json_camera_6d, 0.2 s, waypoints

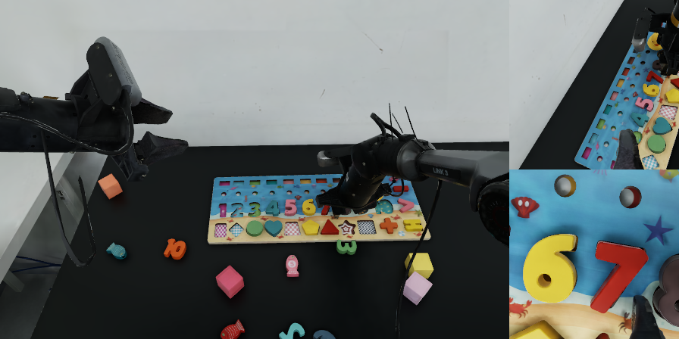R 190 82 760, 1 49 87, 98 -17 9, 35. L -113 -50 485, 70 -2 72, 45 79 -42, 49. Camera 642, -5 -68 -73
{"right": {"position": [0.190, 0.082, 0.760], "rotation": [-0.188, -0.853, 0.487, 0.982, -0.167, 0.086], "gripper": 0.035}, "left": {"position": [-0.113, -0.050, 0.485], "rotation": [0.558, -0.614, -0.558, 0.448, 0.789, -0.420], "gripper": 0.049}}

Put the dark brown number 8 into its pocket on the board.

{"right": {"position": [0.186, 0.060, 0.743], "rotation": [-0.189, -0.854, 0.484, 0.982, -0.167, 0.090], "gripper": 0.035}, "left": {"position": [-0.113, -0.050, 0.484], "rotation": [0.558, -0.615, -0.557, 0.447, 0.789, -0.422], "gripper": 0.049}}
